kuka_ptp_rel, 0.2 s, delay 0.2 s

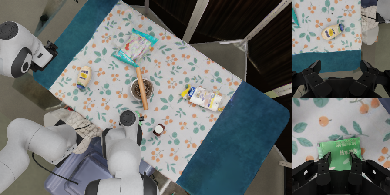R joints 40 14 1 -154 -2 169 126, 307 14 27, 1 0 -100, -78 63 0, 40. L joints 14 -40 21 -151 14 112 70, 275 462 318, 0 0 -100, -100 0 0, 85. Camera 309 -86 1367, 11 9 -99, 64 -77 0

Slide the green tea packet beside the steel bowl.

R: PTP_REL {A1 2.49, A2 1.16, A3 0.09, A4 2.25, A5 0.05, A6 -1.09, A7 2.46}
